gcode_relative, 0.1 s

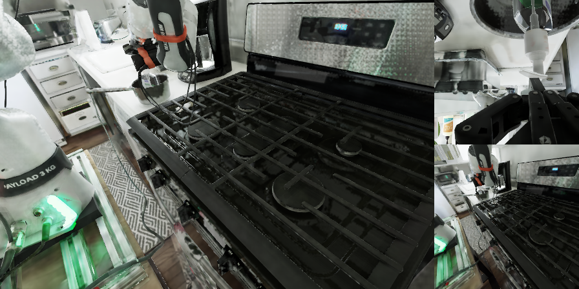R 406 337 183, 14 83 -53, -99 17 0, 0. Camera 114 -512 377, 44 67 -60, 78 -62 -13

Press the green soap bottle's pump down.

G91 G1 X3.2 Y-0.9 Z12.9 A0.1 B-0.1 C-0.3 S0.0
